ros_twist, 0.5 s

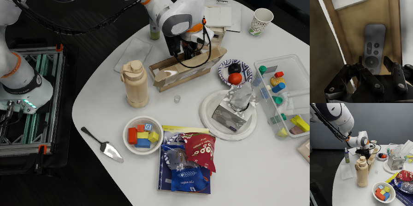R 657 130 31, 6 -15 -99, -13 98 -16, 57. Camera 468 -476 909, 3 43 -90, 100 -6 0

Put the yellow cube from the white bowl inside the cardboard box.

twist: {linear: {x: -0.017, y: 0.014, z: 0.078}, angular: {x: 0.00, y: 0.00, z: 0.00}}
gripper: {position: 0.057}
